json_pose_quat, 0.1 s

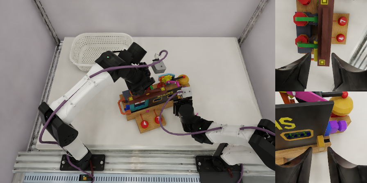R 275 -138 92, 95 12 -29, 14 -99 8, 32. L 249 45 247, 22 -50 -84, -93 -37 -2, 41. Camera -182 46 958, 50 1 -86, 1 -100 -1
{"right": {"position": [0.275, -0.138, 0.092], "rotation": [0.012, -0.798, -0.081, -0.597], "gripper": 0.032}, "left": {"position": [0.249, 0.045, 0.247], "rotation": [0.150, 0.792, -0.541, 0.240], "gripper": 0.041}}

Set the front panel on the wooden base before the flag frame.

{"right": {"position": [0.279, -0.128, 0.102], "rotation": [0.050, -0.786, -0.099, -0.608]}}
